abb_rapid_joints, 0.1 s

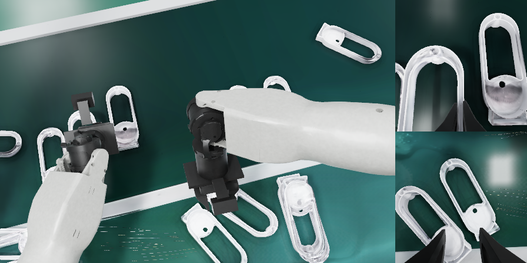R joints -63 -44 89 101 0 30 90, 414 -106 126, -46 0 -89, 4 100 -1, 36. L joints 17 18 -31 -90 57 51 -44, 655 110 58, 60 -2 -80, -4 -100 -1, 6. Camera 166 -3 1008, 42 -11 -90, -25 -97 0
T_ROB_R: MoveAbsJ [-62.8,-44.1,88.9,101.5,-0.5,29.7,90.3], vmax, fine, tool0;
T_ROB_R: g_MoveTo 35.5;
T_ROB_L: MoveAbsJ [17.1,17.5,-31.0,-89.9,56.7,50.8,-44.2], vmax, fine, tool0;
T_ROB_L: g_MoveTo 5.8;

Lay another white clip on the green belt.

T_ROB_R: MoveAbsJ [-64.9,-39.0,93.0,104.7,4.2,38.3,92.1], vmax, fine, tool0;
T_ROB_R: g_MoveTo 35.9;
T_ROB_L: MoveAbsJ [17.6,16.6,-31.8,-85.6,57.1,46.9,-44.6], vmax, fine, tool0;
T_ROB_L: g_MoveTo 0.0;
